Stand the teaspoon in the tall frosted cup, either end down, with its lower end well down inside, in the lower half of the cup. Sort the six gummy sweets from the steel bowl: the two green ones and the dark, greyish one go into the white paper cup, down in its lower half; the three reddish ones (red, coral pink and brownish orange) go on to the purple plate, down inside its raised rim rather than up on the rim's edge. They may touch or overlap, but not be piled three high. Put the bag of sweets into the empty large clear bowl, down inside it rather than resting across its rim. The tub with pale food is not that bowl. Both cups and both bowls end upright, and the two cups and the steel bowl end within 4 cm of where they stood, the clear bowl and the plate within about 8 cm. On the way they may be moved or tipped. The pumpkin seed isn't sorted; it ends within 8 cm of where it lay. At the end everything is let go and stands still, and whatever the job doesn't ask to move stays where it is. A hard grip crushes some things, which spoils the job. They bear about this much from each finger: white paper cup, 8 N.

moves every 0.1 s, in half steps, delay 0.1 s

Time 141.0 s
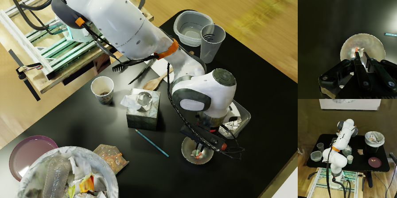C564 R539776333492596474416508553015e455651399

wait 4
R501524495
R500548488
R500548488
R504556484
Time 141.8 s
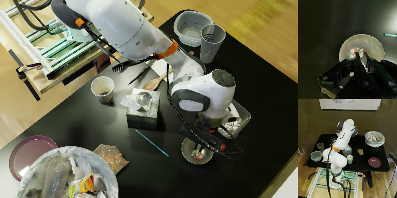C564 R537777333492596474416507553015e454652399

R510558478
R515552475
R519548473
R523544475
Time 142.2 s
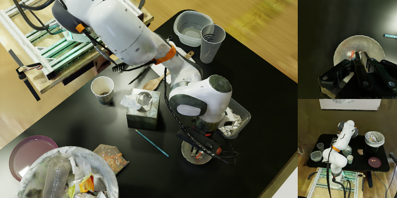C564 R535783333490596475416505554015e455655398

R523540475
R524536477
R522534478
R522532478
